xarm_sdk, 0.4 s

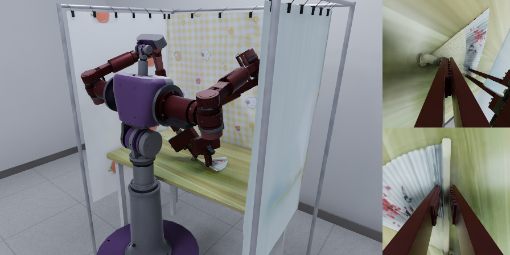R 309 -152 26, -4 -22 -97, -98 21 -1, 13. L 330 -41 35, 20 -57 -79, 28 -74 61, 0. Camera -810 -966 741, 72 60 -34, 64 -77 0
right.set_servo_cartesian([309.3, -152.4, 25.9, -179.5, -13.0, -102.2])
right.set_gripper_position(118)
left.set_servo_cartesian([329.8, -41.0, 34.6, 142.6, 0.5, 20.2])
left.set_gripper_position(0)

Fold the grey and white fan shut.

right.set_servo_cartesian([274.7, -142.3, 25.2, -179.5, -13.5, -118.4])
right.set_gripper_position(63)
left.set_servo_cartesian([328.3, -38.7, 32.8, 143.5, 0.6, 20.3])
